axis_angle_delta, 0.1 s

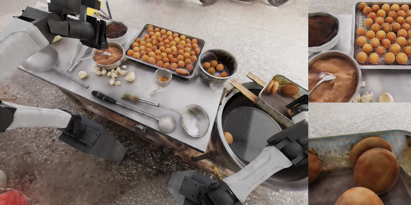R 601 -673 232, 74 -45 -50, -52 -86 1, 66. L 330 312 524, 74 2 -67, 3 -100 -1, 42. Camera -13 -90 946, 41 19 -89, 42 -91 0

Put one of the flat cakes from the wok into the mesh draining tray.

right position: 0.0 -0.2 0.0; rotation: -0.44 -0.67 -0.60 0.4; gripper: 6.2
left position: 0.0 0.0 0.0; rotation: 0.07 -0.88 0.47 0.1; gripper: 4.2
